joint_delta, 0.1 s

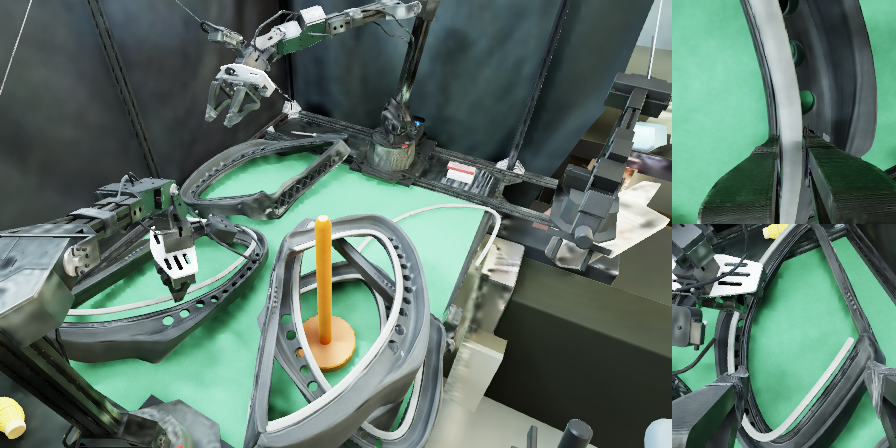R joints -41 -10 18 61 33 -55, 221 -40 306, 14 90 -41, 94 -24 -22, 59. L joints 28 -3 30 3 70 56, 146 233 97, -1 14 -99, -86 50 8, 11. Camera -335 523 723, 34 -65 -68, -89 -47 1

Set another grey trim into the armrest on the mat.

R500500500500500500501 L503513504501490498489
